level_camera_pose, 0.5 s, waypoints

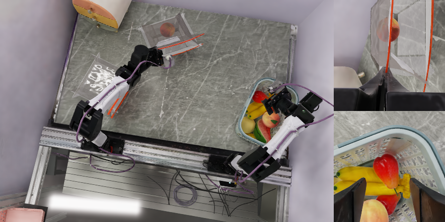R 444 1185 300, -41 60 69, 75 -20 63, 63. L -44 1191 523, 57 46 68, 24 69 -68, 2. Camera 1371, 0 98 20, 100 0 0
R611796325459560569575480563063 L489798381557546568524569432002

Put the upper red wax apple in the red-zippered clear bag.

R612817329461562569576479562062 L489798381558546568524569432000
